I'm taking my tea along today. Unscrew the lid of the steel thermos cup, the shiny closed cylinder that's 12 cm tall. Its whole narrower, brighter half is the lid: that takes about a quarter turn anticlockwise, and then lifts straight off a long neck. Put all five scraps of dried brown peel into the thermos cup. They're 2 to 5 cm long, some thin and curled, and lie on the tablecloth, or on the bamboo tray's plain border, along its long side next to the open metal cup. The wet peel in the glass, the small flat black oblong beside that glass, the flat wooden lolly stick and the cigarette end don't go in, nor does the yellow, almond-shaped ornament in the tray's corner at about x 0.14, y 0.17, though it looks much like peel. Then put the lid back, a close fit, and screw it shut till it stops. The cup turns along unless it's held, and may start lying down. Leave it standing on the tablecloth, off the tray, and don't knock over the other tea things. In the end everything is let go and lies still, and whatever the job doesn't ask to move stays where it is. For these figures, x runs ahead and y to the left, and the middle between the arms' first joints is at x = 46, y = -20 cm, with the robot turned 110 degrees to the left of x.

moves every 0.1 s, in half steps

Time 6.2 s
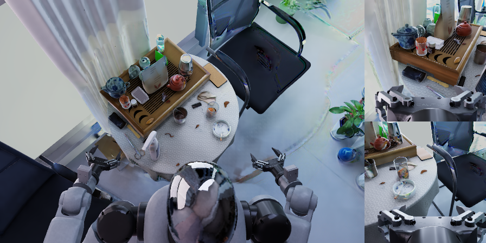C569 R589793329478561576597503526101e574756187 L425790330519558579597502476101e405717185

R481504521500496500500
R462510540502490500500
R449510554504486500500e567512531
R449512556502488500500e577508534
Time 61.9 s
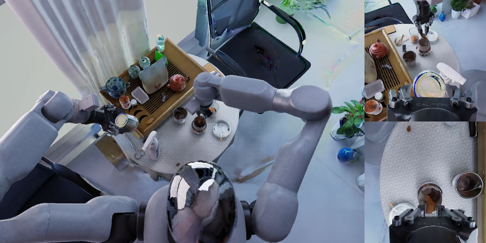C569 R523795365500600500432500573021e598683331 L451748342555582515525501403070e387650251

hold
R500522500
R500546500
R504562498
R504562500
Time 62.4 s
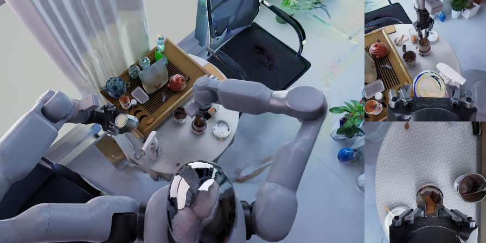C569 R523803365499600500432500573021e597687332 L451748342555582515525501403070e387650251

R504538500
R504514500500500500514e504514500
R502500504502500500507
R502500502500500500505
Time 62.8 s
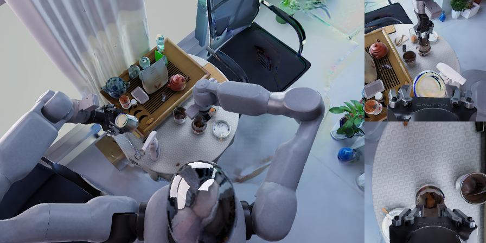C569 R523807365499600500432500573029e597690333 L451748342555582515525501403070e387650251

hold
hold
hold
R502460500
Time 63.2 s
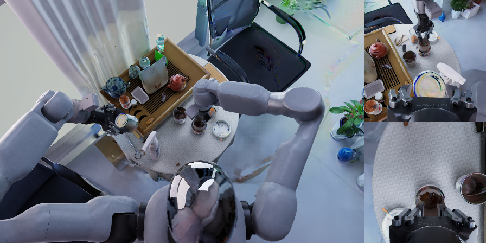C569 R523806365500600499432500573028e597690332 L451748342555582515525501403070e387650251

R502420500
R496428506504500502540
R496462504504500500540
R500490496500500500540
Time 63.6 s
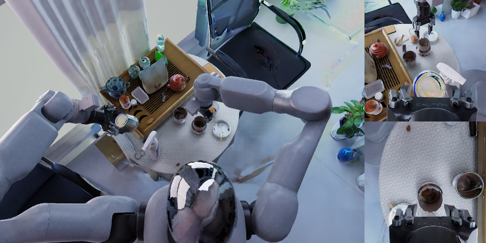C569 R523796365500600500432499573062e599684331 L451748342555582515525501403070e387650251

R498494500500500500531
R498498500500500500519
R498498500500500500510
hold
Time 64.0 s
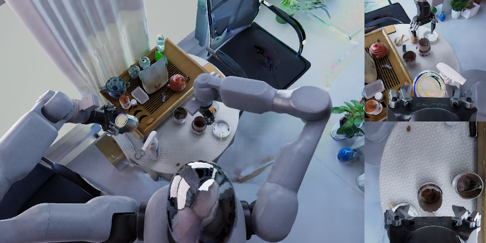C569 R523795365500600500432500573087e599684331 L451748342555582515525501403070e387650251

hold
hold
R500528502
R500558502
R504560496
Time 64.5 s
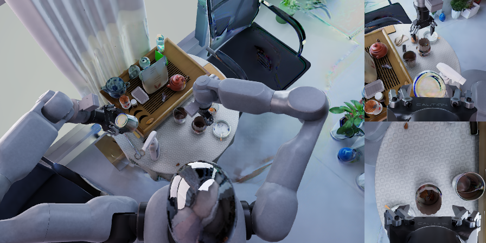C569 R523801366499600501432499573087e598687332 L451748342555582515525501403070e387650251

R504554496
R500554502
R502540496498500500463
R502516496498500500463e504518500
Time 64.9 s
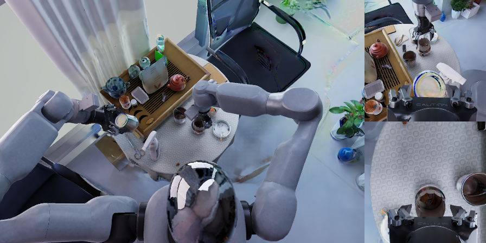C569 R523809365499600500432500573070e596692333 L451748342555582515525501403070e387650251

R502502502500500500471e506512498
R500502500500500500490
R500502500500500500489
R500502500500500500489
R500492500
R500480498
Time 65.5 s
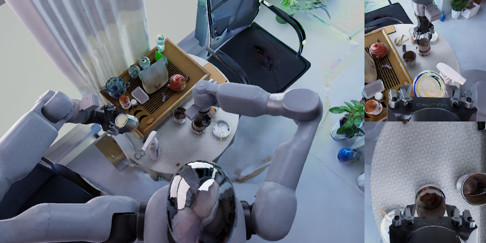C569 R523809365500600500432500573061e597693333 L451748342555582515525501403070e387650251

R485478473
R468484448
R472492453
R472494455
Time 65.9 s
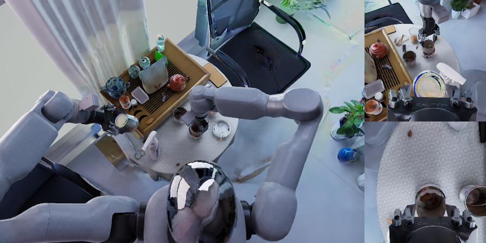C569 R519807358500600500432500574061e596692333 L451748342555582515525501403070e387650251

R470496453
R470496451
R476500459
R480502465
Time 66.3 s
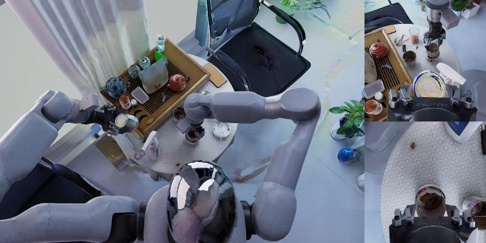C569 R515806350500600500432500574061e595692334 L451748342555582515525501403070e387650251

R480502465
R483500471
R487500477
R489500483
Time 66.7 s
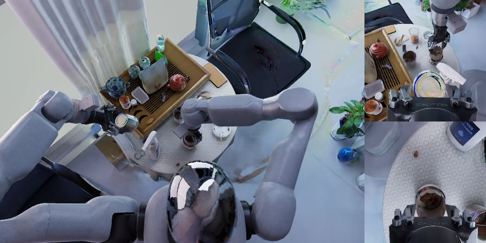C569 R512807345500600500432500573061e593693335 L451748342555582515525501403070e387650251

R492504490
R494508494e490488504
R498510496e488484503
R502508500
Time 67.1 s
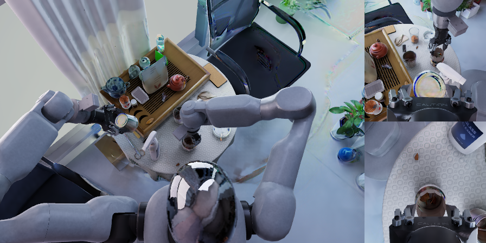C569 R511809344499600500432500573061e592692335 L451748342555582515525501403070e387650251

R500508500
R498508500
R500506500
Re494490502
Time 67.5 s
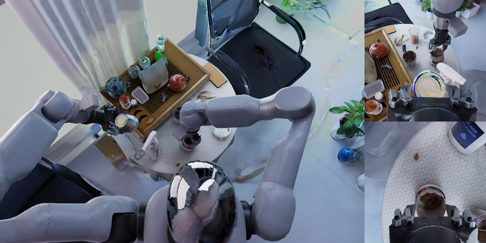C569 R511809344499600500432500573061e591692335 L451748342555582515525501403070e387650251

Re494490502
hold
hold
hold
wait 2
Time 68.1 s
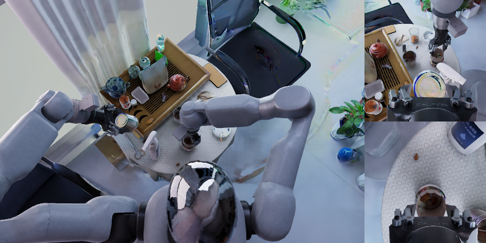C569 R511809344499600500432500573061e590691335 L451748342555582515525501403070e387650251

R502502500500500500524
R502502500500500500524
R502502500500500500520
R500500500500500500506
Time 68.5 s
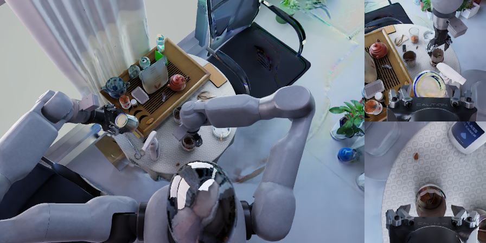C569 R511810344499600500432500573084e590690335 L451748342555582515525501403070e387650251

hold
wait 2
R500472500
R500442500
R503416520502502500493
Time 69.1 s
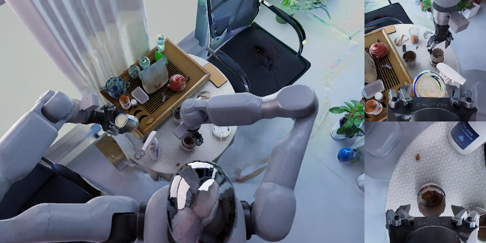C569 R512803344500600499432500574083e591687334 L451748342555582515525501403070e387650251

R508410536502506498493
R519446559500512494468
R525484571500516492472
R531506573500518492480
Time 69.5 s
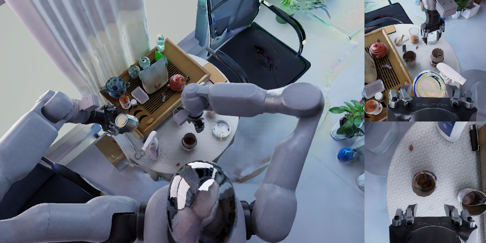C569 R515794353503600499437503578056e592681333 L451748342555582515525501403070e387650251

R520504547500512496495
R524524533502514494477e486496503
R531542531502518492477e484504507
R540550542504520490483
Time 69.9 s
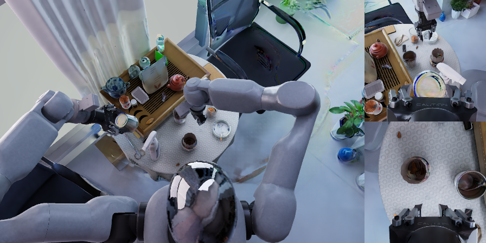C569 R521800363508600500448504585031e589682334 L451748342555582515525501403070e387650251

R527534529502514494495
R517538529504514494500
R512544541508516494500
R514548541508516494500e471520513
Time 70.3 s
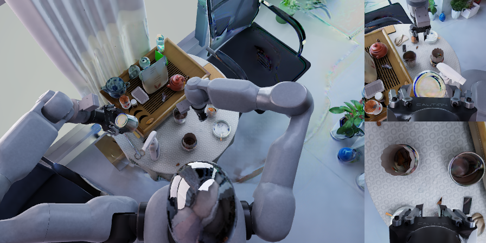C569 R525808370512599503458502591029e587687336 L451748342555582515525501403070e387650251

R513536533506512494500e474510509
R509530524504508496500
R505530516
R503526512502504498500
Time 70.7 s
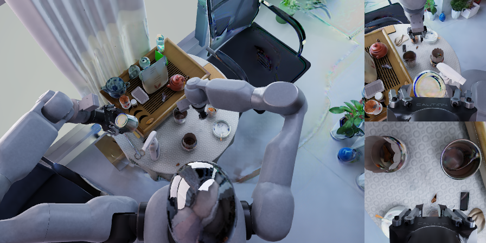C569 R527814375514599505463501593029e583690338 L451748342555582515525501403070e387650251

R502520510
R502516508
R504514508e484494503
R502512508502502498500e482492503
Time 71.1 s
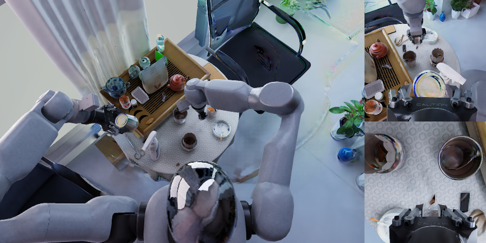C569 R527818376515599505463500593029e581691338 L451748342555582515525501403070e387650251

R504508510
R502508508
R502510504
R500508502
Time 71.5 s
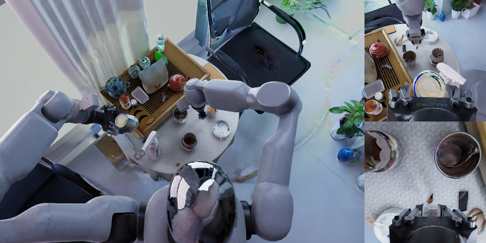C569 R527819378516599506464500593029e580691339 L451748342555582515525501403070e387650251

R500504502
Re492492502
Re492490500
hold
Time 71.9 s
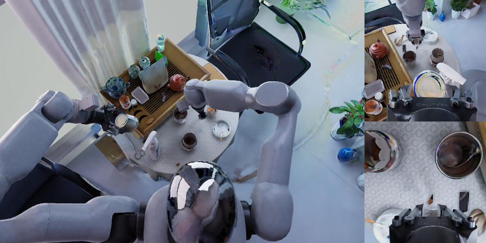C569 R527820378516599506464500593029e579691339 L451748342555582515525501403070e387650251

hold
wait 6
R500520500
R500538500
R504544496
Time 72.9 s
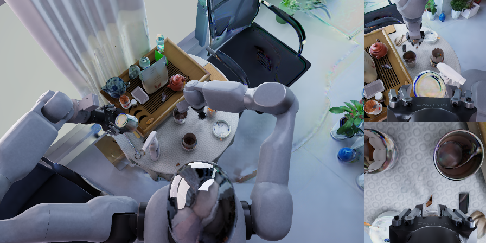C569 R527823378515599507464499593029e578693339 L451748342555582515525501403070e387650251

R506536498
R506522500
R504516498
R500508498502500500471
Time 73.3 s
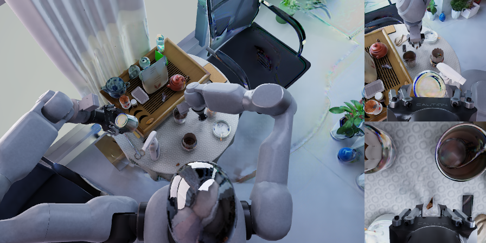C569 R528827378516599507464499593024e577696340 L451748342555582515525501403070e387650251

R500506498500500500471
R500504496498500500481
R500504496498500500495
R500504496500500500495
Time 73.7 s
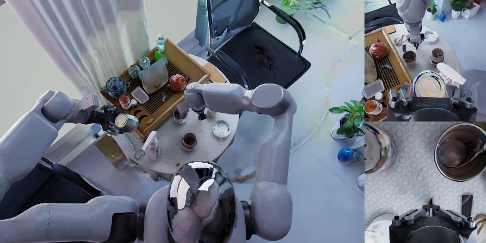C569 R528827379516599507464499593006e577696340 L451748342555582515525501403070e387650251

R500504496500500500495
R500488496
R500470496
R489436487498498502496
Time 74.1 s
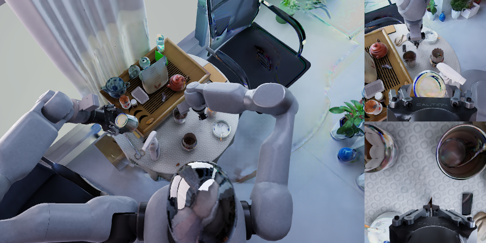C569 R528824378516599506464500593003e578693339 L451748342555582515525501403070e387650251

R473414483498496506500
R463404468498492508500
R466406456496492508500e517428483
R467416438496488508497
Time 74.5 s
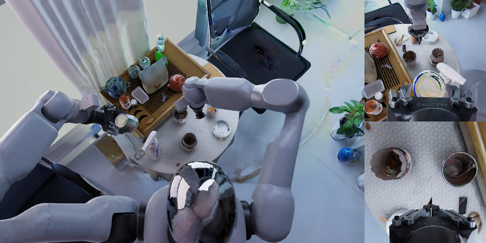C569 R522806371511599505460500592003e582681336 L451748342555582515525501403070e387650251

R471422431496486508497
R474444423496486508497
R477462431496486508497
R481474437496486506497e505462484
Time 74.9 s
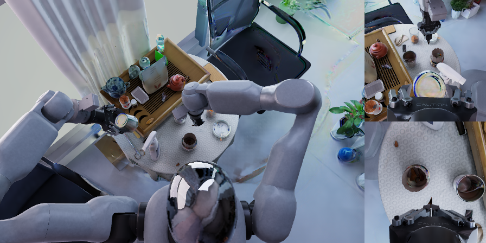C569 R517796359506600503453500588003e586674333 L451748342555582515525501403070e387650251

R488482461498490504497e493460488
R491492472500490502497
R489500469498490504497
R485502467498490504497
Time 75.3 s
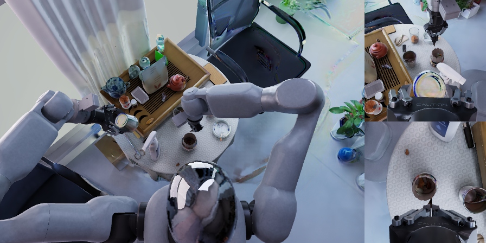C569 R514795350502600501446500584003e585669331 L451748342555582515525501403070e387650251

R487500475500492504497e486480495
R489500479500492502497e482474495
R497498486500494500497
R497500486
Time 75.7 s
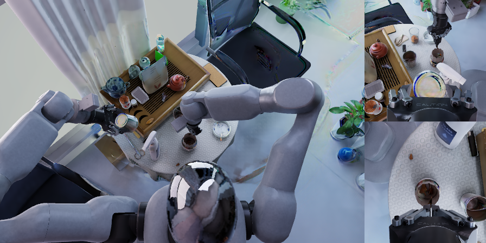C569 R512795347501600501443499582003e583666331 L451748342555582515525501403070e387650251

R495500488498496502498
R495500488e486480495
R494500490500496502498e482478495
R498500492
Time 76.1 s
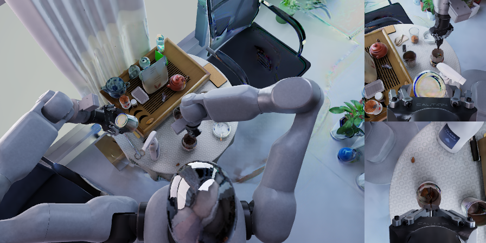C569 R511795345499600501441499581003e581664330 L451748342555582515525501403070e387650251

R500500492
R500500496
hold
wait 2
R500528500
